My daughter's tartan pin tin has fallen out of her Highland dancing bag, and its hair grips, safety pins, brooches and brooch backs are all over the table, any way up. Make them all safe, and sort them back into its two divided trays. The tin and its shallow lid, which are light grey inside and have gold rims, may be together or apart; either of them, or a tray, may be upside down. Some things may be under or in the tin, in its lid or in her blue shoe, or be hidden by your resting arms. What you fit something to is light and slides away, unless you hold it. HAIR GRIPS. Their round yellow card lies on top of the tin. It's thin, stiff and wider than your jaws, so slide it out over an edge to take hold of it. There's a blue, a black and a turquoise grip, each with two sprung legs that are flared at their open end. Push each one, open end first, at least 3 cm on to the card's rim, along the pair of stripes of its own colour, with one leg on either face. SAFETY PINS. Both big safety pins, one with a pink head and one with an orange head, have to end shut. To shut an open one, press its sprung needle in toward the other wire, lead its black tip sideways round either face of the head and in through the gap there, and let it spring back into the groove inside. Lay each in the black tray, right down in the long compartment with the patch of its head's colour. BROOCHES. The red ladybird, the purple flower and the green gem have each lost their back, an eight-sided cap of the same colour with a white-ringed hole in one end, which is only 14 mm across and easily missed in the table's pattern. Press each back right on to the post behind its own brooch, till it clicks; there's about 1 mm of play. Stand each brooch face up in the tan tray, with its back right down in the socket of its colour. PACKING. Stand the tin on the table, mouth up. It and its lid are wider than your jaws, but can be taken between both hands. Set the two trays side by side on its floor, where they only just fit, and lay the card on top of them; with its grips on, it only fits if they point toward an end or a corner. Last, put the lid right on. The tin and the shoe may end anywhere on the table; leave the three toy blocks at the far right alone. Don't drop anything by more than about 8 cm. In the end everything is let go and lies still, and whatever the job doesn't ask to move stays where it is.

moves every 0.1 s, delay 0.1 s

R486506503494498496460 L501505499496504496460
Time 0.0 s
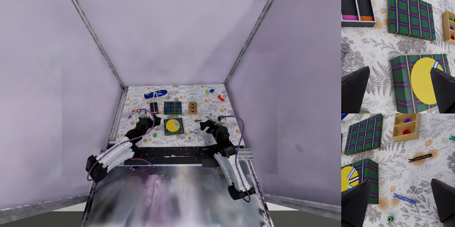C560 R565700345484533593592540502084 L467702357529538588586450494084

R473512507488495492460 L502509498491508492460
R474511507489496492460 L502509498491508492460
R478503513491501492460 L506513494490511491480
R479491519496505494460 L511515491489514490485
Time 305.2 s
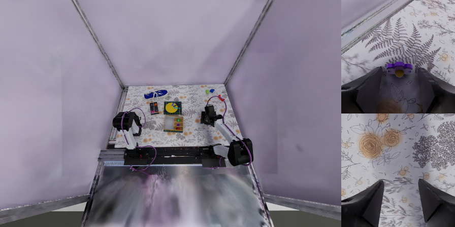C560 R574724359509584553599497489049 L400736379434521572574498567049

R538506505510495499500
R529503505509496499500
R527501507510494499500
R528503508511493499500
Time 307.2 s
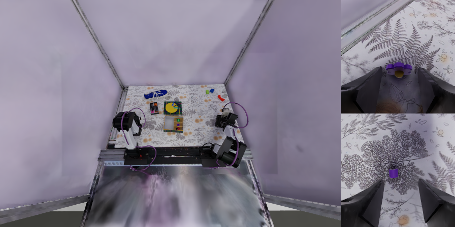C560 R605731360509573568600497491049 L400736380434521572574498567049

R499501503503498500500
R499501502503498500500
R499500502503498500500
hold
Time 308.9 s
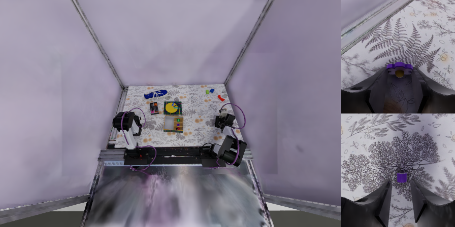C560 R602735361504571570600497497028 L400736379434521572574498567032

R501510501500503500500
R502509502500503500500
R502509502500503500500
R502506502500503500500
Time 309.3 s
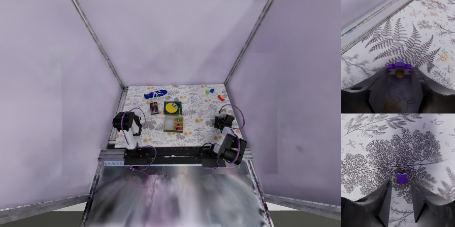C560 R602737361505571570600496497028 L400736379434521572574498567032

R502504502500503500500
R501501502500503500500
R501501501500503500500
R501502500499503501500
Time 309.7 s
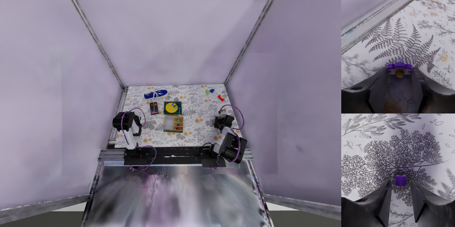C560 R602738362505571571600496497028 L400736379434521572574498567032

R501502500499503501500
hold
hold
hold
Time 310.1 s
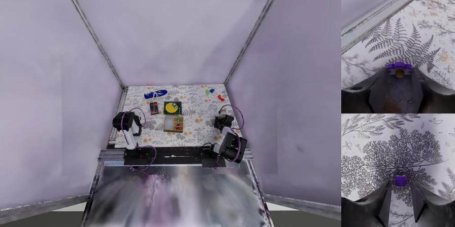C560 R603739361506571570600496495028 L400736379434521572574498567032

hold
hold
R500500500500500500472
R500500500500500500472
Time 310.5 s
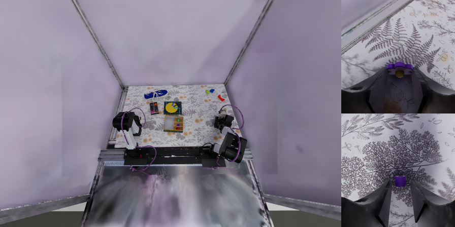C560 R603739362507571570600496494023 L400736379434521572574498567032

R499500500500499500483
R499500500500499500488
R499500500500499500488
R499500500500499500488
R490491502504493500490 L514491501496507498490
R481482505509487499490 L528481501493514497490
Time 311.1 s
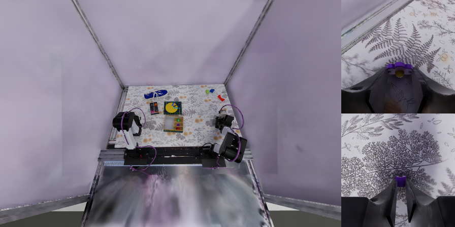C560 R603739362507571570600497494013 L400736379434521572574499567032

R472477507513482499490 L540475501491520495490
R467476507515479498490 L549482499488523494490
R472484505512482498490 L542506495483520496490
R473486507512482498490 L543517493479520496490
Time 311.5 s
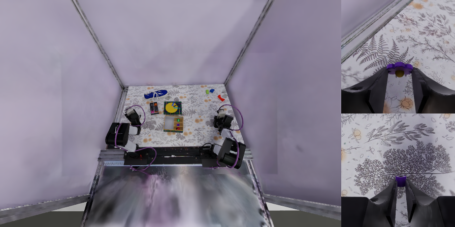C560 R596733364498563578600496506013 L408721381446520582583494556032

R472485509513482498490 L544515494479520496490
R475484509513483497490 L541508495483519496490
R473481510515482497490 L544499497486519496490
R472481511516482497490 L546501496485520496490
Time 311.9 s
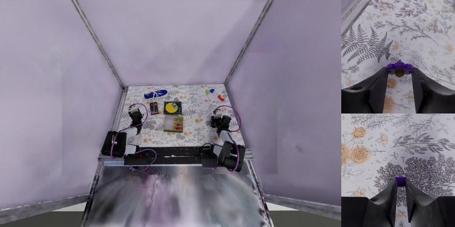C560 R588731365486556581598495520013 L419720381461533586591498542032

R474483510514484497490 L543505495485518496490
R472482510515483497490 L545501496486519495490
R472480511516482497490 L546499495487519495490
R475482510516484497490 L543500495488518496490
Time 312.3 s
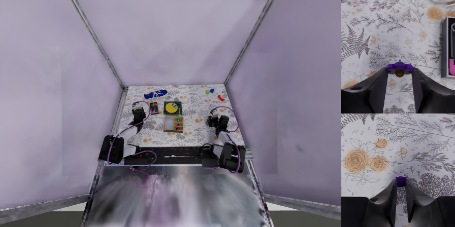C560 R581728367474548584594492534013 L430717381476542587596499527032

R473482510516483497490 L546497495488519495490
R471483510517483497490 L547496495488519495490
R473484508515484497490 L543496495489517495490
R472483509516483497490 L547496495489519495490
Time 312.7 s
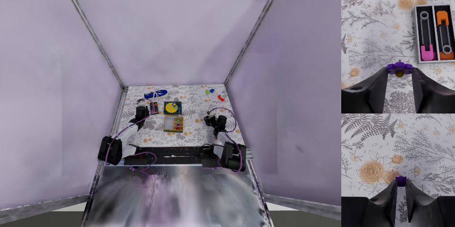C560 R572725370462539584588486546013 L442713381492550586599497511032

R471481510517483497490 L547499494487519495490
R473483509516484497490 L544501495488518496490
R471483507517483497490 L547501495487519496490
R471480508518483498490 L549501493487520496490
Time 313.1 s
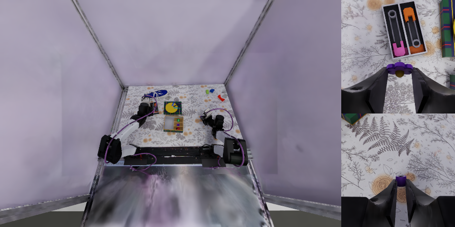C560 R564722372450531581580481557013 L454709381508556583600493496032

R473481507517485498490 L545502494488518496490
R471481507518484498490 L547500494488519496490
R470478508519483497490 L548501493487520496490
R473480507518485497490 L544501493488519497490
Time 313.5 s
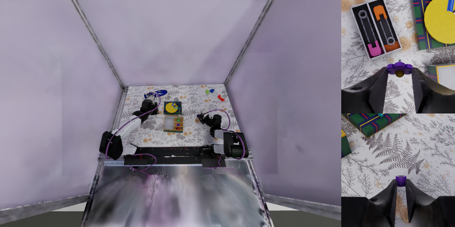C560 R556720374439523576571474565013 L465706381522562576598488481032

R472477508519484497490 L547500493488520496490
R470472511521483498490 L548501491488522496490
R474472512520485498490 L543502492489520497490
R471471512521484499490 L547502491489521497490
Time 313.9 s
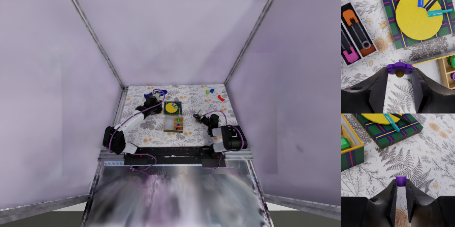C560 R547719374428517567560467573014 L477703382536566566593482468032

R469471511522483499490 L549502489488522497490
R473473510520485499490 L544502490490520497490
R470473509520484498490 L546503490489522496490
R469471509521483498490 L546504488488523496490
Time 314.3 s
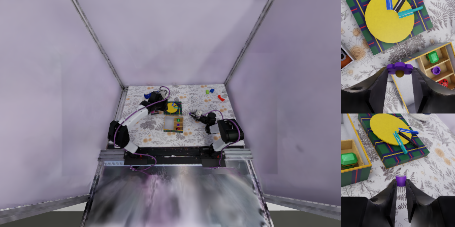C560 R539716376419509558549458576014 L489700382548569554586476455032

R473475508519485499490 L541504490489520497490
R473478507518485499490 L542505489489521497490
R475481504516486499490 L538507486489521497490
R474479504517486499490 L537507487489520497490
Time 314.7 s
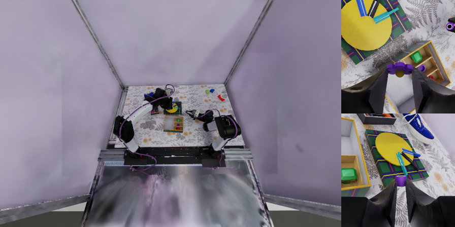C560 R529712378410502544537447577014 L501698382559571540576468444032

R481481504514490499490 L529509487491517497490
R484484503512491499490 L524511486491515498490
R486485502511493499490 L521510487492514498490
R486486503510493499490 L522509489493514498490
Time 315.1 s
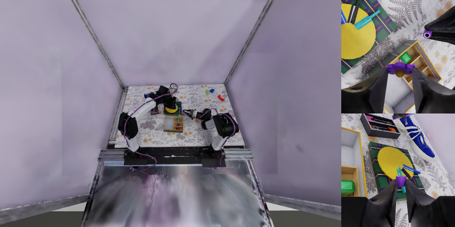C560 R524708379407499535529440575014 L506698382564571529569464438032

R487488503509493499490 L521510489494513498490
R489489503508494499490 L519511488494512498490
R490490503508495499490 L518511489494511498490
R490491502507495499490 L518510490494511498490
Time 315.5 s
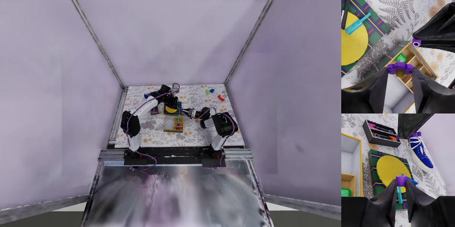C560 R521706379405497530525436573014 L509699381566571524565461435032

R490492503506495499490 L518509491494511498490
R493493504505496500490 L515509490494510498490
R496495504504498500490 L512509489495508498490
R498497503 L510510489495507499490
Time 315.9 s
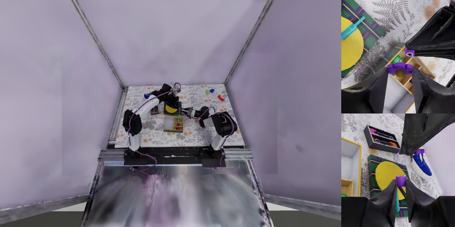C560 R518705379404497526522434571014 L512699382568571520562459433032

R499495503503499500490 L509509490496506499490
R499494503504499500490 L509509490496506499490
R499494503503499500490 L509509491496506499490
R499495503503500500490 L508509492497505499490
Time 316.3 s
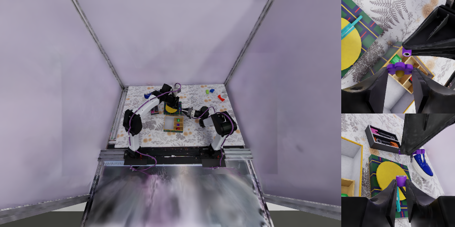C560 R518705379403497525521433572014 L512699381568571517560458432032

R500497502 L506506495498504499490
L502502498
hold
hold
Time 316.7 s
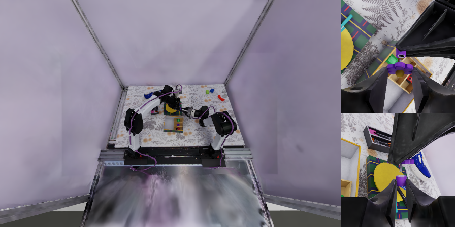C560 R518704379403496525521432570014 L514701379570571512557456430032

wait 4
R498498500 L500500501
R496497499502500500490
R494495498
R493494497503499501490
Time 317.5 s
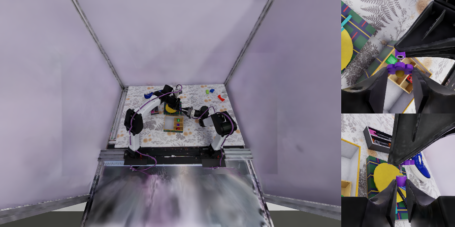C560 R517704379403496524520431570014 L514701379570570512557456430032

R495495499
R498495500
R498496500
R498497500
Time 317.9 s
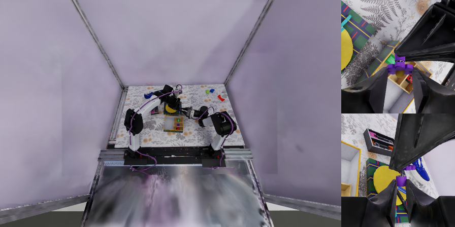C560 R516703378403495524520430569014 L514701379570570512557456430032

R499498500
R499498500
hold
hold
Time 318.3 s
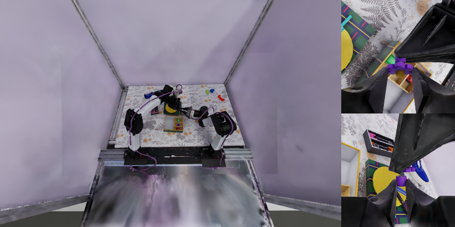C560 R516703378403495523520430568014 L515701379570570512556456430032

hold
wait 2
R498498499 L500501500
R497496498501499500490 L501501500
R495494497501498501490 L502502500500501500490
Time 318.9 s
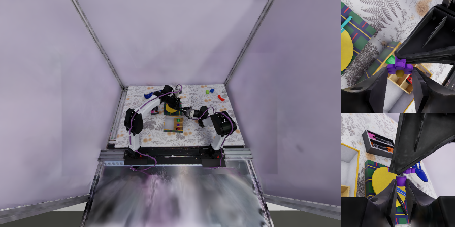C560 R515703378403494524521429568014 L515701379570570513557456430032

R494492495502497501490 L503502500
R493490494503496501490 L503502501
R491488492504496501490 L504502501
R492488493504496501490 L504502501
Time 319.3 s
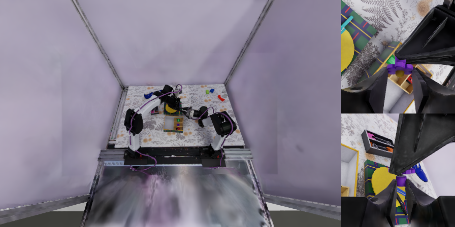C560 R515702379403494524521429568014 L514701379570570513557457430032

R493488493504496501490 L505502501
R495490494503496501490 L505502500
R496490494503497501490 L505502500
R496490494503497501490 L505502500
R496490494503497501490 L505502500
R496490494503497501490 L505502500
R496490494503497501490 L505501500
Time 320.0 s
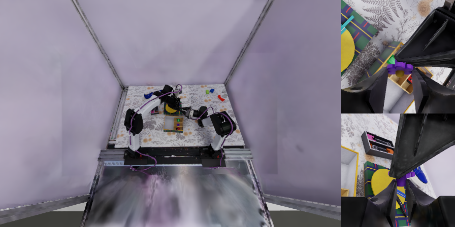C560 R514702378403494524521429567014 L514701379570571513557457430032

R496490494503497501490 L504501500
R496490494504496501490 L504501500
R496491494504496501490 L504501500
R496492494504496501490 L504502500
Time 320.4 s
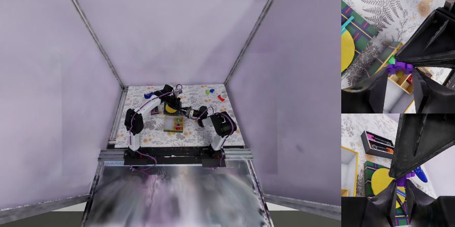C560 R515702379403494525521430568014 L515701379569571513557456431032

R496492494504496501490 L504502500
R496492494504496501490 L504503500
R496493495504497501490 L504503500
R497493495504497501490 L504503500
R497493495504497501490 L504503500
R497493495504497501490 L504503500
R497493495504497501490 L504503500
R497493495504497501490 L504503500
R497493495504497501490 L504503500
R497493495504497501490 L504503500
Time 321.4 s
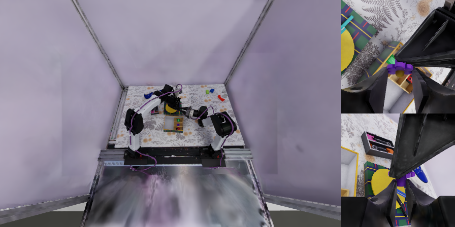C560 R514702378403494525521430568014 L514701379569571513557456431032

R497493495504497501490 L504503500
R497493495504497501490 L504503500
R500498499502499500490 L501502500
R504502502500501499490 L498501500500500499490
R504503503 L498501500
R504503503499502499514 L498501500
R503503503499502499509 L498501500
R503503503499502499507 L498502500
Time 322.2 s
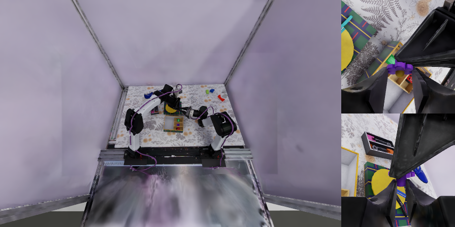C560 R514701378403494524521430568019 L515701379570570512557456431032

R505504506499503499500 L498503498
R505505506499503499500 L498503499
R505505506499503499500 L498503499
R505505506499503499500 L498503499
R509507506499503499500 L498503499
R512508506499503499500 L498503499
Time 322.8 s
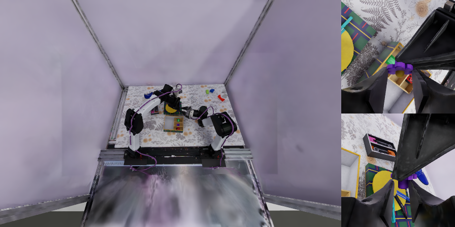C560 R514701378403494523520430568021 L515701379571570512556455430032

R514509506499503499500 L497503499
R514510506499503500500 L497502498
R515512506498504500500 L497500498
R516515508497505499500 L497497499
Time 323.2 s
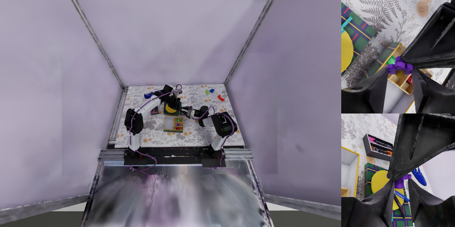C560 R516700377402493521519428567021 L515702379571570512556455430032

R516518508496505499500 L497497499
R515520509494506499500 L497498498
R513521509493506499500 L497498498
R511523509492507499500 L497498498
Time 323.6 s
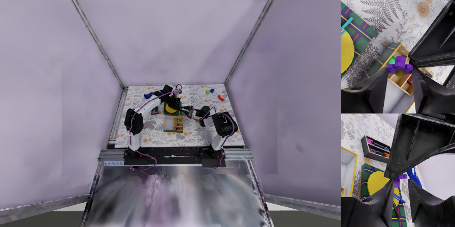C560 R517698377402491518518425563021 L515702380570570513557456430032

R511527510489508498500 L498496498
R511530512487509498500 L499495498
R512532513486509498500 L499495498
R510531511486508498500 L500495499
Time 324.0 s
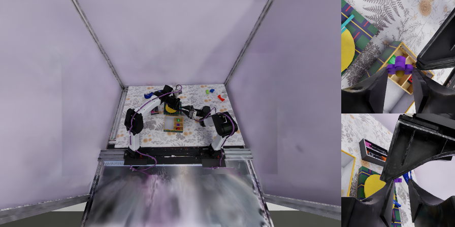C560 R517696376402490516518422561021 L514703379569571513557456431032

R509528510487508498500 L500494500
R507519506490506498500 L501494500
R503508504495503499500 L501494500
R501503502 L501494501
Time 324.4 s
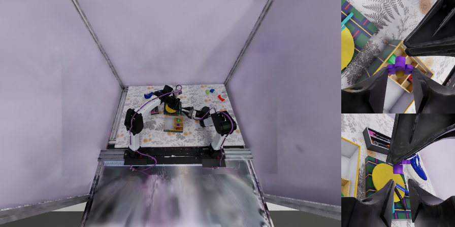C560 R519704379403495524521430568021 L514703379569571512558456431032

R500499500 L501495501
R499497499 L501497501
R499497499 L501498501
R499497499 L501498501
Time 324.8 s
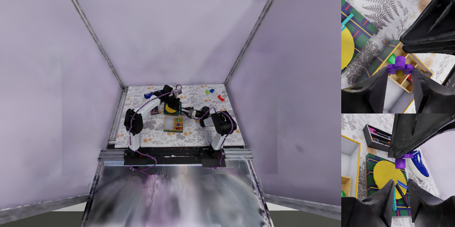C560 R519705379403495525521431569021 L514702379570571513557456431032

R499497499 L501498501
R499497499 L501498501
R499497499 L501499501
R499497499
R499497499
R500497499
R506498503496506501529 L501498496496496506490
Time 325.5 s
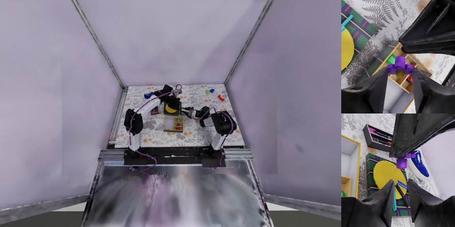C560 R519705379403495525521431569021 L514701379570570513557456431032

R513500507491512501529 L502496491493492511490
R521501511486518502521 L502501486489488516490
R526503514481522502500 L499518482485485521490
R529506516479524502500 L494539480481482525490
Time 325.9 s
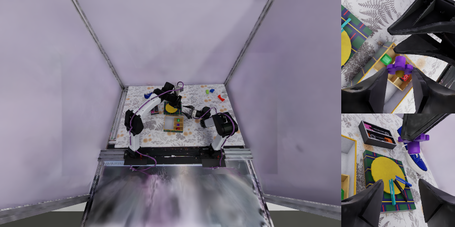C560 R522704380406496533527433570050 L517693377568572515560457432032

R530510517477525502500 L490550481479480528490
R532514517475525502500 L488551481480479528490
R533516517475525503500 L489547481482479528490
R534517516474525503500 L489545481484479527490
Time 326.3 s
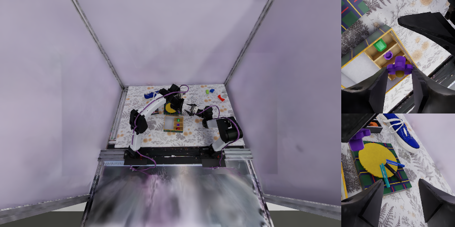C560 R530703385415502552543445572050 L517700371551585511576461448032

R534516516475525503500 L490546482484480527490
R534514516476525503500 L489549481484480527490
R534509517478525503500 L489550481484480528490
R533506519479525503500 L487552480484480529490
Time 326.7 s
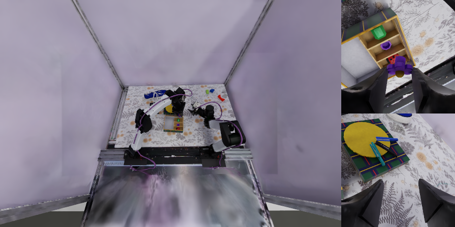C560 R541709389430516570561463570050 L518709365532595504590471467032

R533503519480525503500 L487552480485480529490
R534503518480525503500 L486557480485480529490
R534504517480525504500 L485560480485481529490
R535504516480525504500 L485548485489485524490
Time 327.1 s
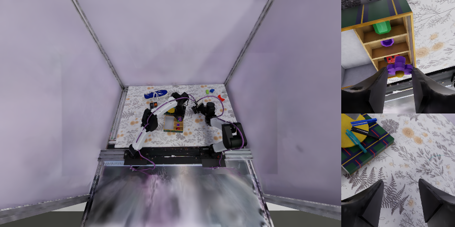C560 R549710394445528579574473562050 L519719361517599496597483482032

R534504515480525504500 L485534489493490518490
R533504515480525503500 L484519492496494514490
R533505514480525503500 L486512495498496511490
R533510513479525503500 L486512495498497510490
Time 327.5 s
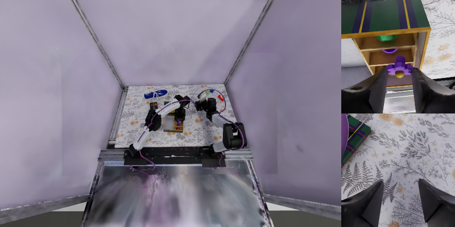C560 R558710399462541583586483547050 L518726359508599490599491490032

R532514511479525503500 L487512496498497510490
R524513507483519502500 L489512496498498509490
R521510505485518502500 L491512496498499507490
R519507505487516502500 L495510497499500505490
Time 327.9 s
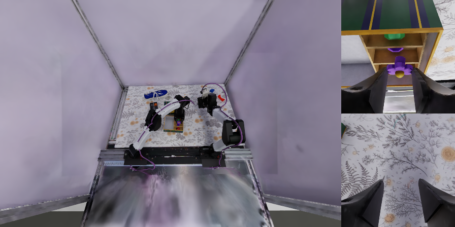C560 R566712403478555581594491532050 L516727359502599489600497493032

R518504507489516502500 L498505498
R516503507491514502500 L499501499
R513503505492512502500
R512503504492512502500
